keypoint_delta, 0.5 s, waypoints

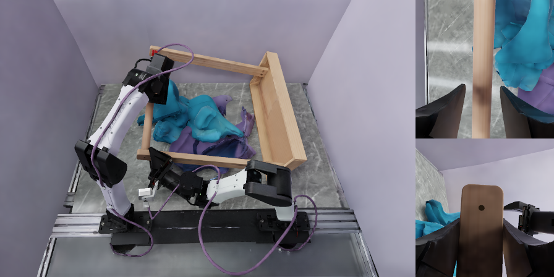R -192 721 367, -85 -15 50, 20 -98 4, 49. L -209 673 587, -27 71 65, 95 30 6, 46. Camera 956, 1 86 52, 100 -1 0

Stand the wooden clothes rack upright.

R505486500512444506498528501 L500465462525511495480497496
